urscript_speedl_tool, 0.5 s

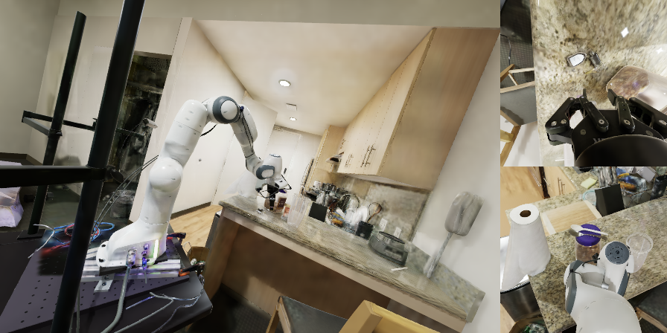R 237 285 1023, 28 91 31, 5 -34 94, 51. Camera 344, 3 8 100, 95 -30 0

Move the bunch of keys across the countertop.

speedl(in_tool([0.034, -0.018, -0.030, -0.04, 0.23, 0.69]), a=5)
rq_move(104)
